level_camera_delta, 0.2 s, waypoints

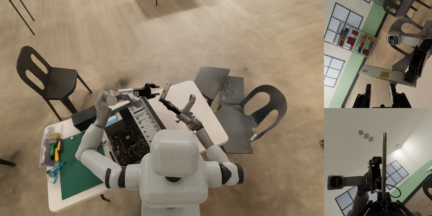R -24 887 608, -78 -53 33, -8 61 79, 6. L -46 836 640, 95 18 26, -2 86 -52, 37. Camera 1217, -2 85 53, 100 2 0

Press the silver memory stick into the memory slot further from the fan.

R508505491491487507494 L505500502510508513499
